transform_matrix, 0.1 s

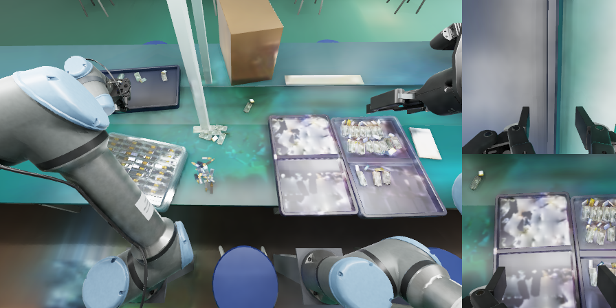R 369 -362 418, 46 0 -89, -1 -100 -1, 88. L 706 517 65, 33 3 -94, -94 -9 -33, 48. Camera 77 -2 766, 45 1 -89, 0 -100 -1
right matrix: 0.890 -0.008 0.457 0.369 -0.010 -1.000 0.003 -0.362 0.457 -0.008 -0.890 0.418; gripper: 0.088
left matrix: 0.095 -0.940 0.328 0.706 -0.995 -0.091 0.028 0.517 0.004 -0.329 -0.944 0.065; gripper: 0.048

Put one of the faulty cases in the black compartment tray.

left matrix: 0.095 -0.940 0.327 0.703 -0.995 -0.092 0.026 0.517 0.005 -0.328 -0.945 0.072
